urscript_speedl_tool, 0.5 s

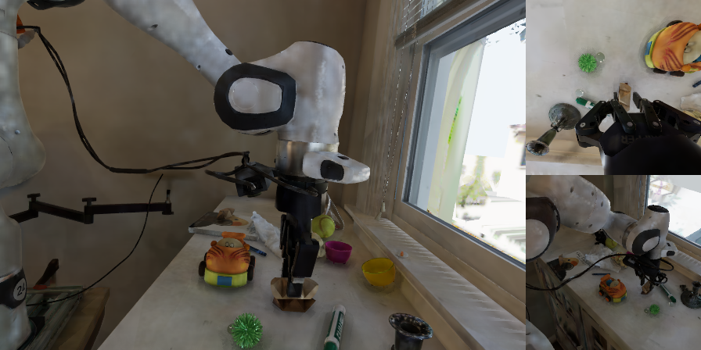R 63 224 432, -1 100 0, -12 0 99, 41. Camera 266, 1 14 99, 100 -8 0

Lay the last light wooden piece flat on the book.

speedl(in_tool([0.000, 0.000, -0.011, 0.00, 0.00, -0.01]), a=5)
rq_move(254)
